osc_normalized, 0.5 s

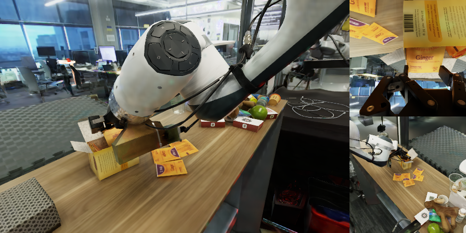R 791 159 108, 79 -18 -59, 24 97 3, 58. Camera 383 391 313, 59 -71 -38, -78 -63 -3

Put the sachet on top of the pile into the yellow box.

[-0.002, 0.002, -0.032, 0.000, 0.000, 0.000, 0.55]
